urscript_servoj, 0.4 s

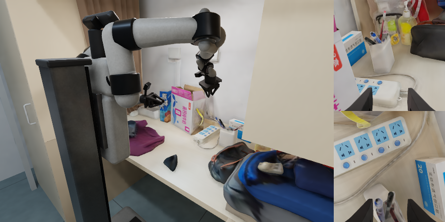R joints -90 56 -83 -100 44 41 -28, 500 -190 283, 42 15 -89, 86 -39 34, 25. L joints -33 70 -68 -113 39 -38 -26, 369 51 222, 27 -96 -3, -95 -27 -14, 26. Camera -359 -616 526, 71 61 -34, 65 -76 0
servoj([-1.5685, 0.9702, -1.4528, -1.7483, 0.7730, 0.7077, -0.4953]) # right
rq_move(184) # right
servoj([-0.5840, 1.2160, -1.1796, -1.9648, 0.6801, -0.6596, -0.4624]) # left
rq_move(181) # left

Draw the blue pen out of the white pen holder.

servoj([-1.4546, 1.0278, -1.5481, -1.7656, 0.7259, 0.6857, -0.2884]) # right
rq_move(178) # left
